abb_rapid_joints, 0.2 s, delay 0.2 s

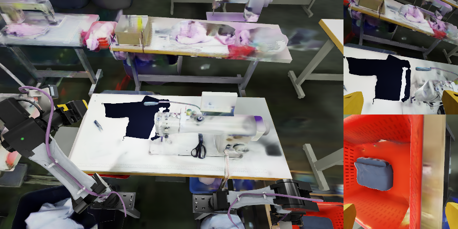R joints -91 131 45 31 19 89, -63 -651 213, -34 -53 -77, 0 82 -57, 84. L joints 50 77 123 -92 57 16, 234 310 802, 88 -25 -39, -9 -91 40, 75. Camera -135 -45 1306, 56 2 -83, 4 -100 0
T_ROB_R: MoveAbsJ [-91.1,131.3,45.1,31.3,19.2,89.0], vmax, fine, tool0;
T_ROB_R: g_MoveTo 84.2;
T_ROB_L: MoveAbsJ [49.9,76.5,122.9,-92.3,57.5,15.6], vmax, fine, tool0;
T_ROB_L: g_MoveTo 74.8;

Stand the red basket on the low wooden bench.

T_ROB_R: MoveAbsJ [-90.6,128.8,45.0,29.1,20.4,90.9], vmax, fine, tool0;
T_ROB_R: g_MoveTo 84.7;
T_ROB_L: g_MoveTo 75.4;
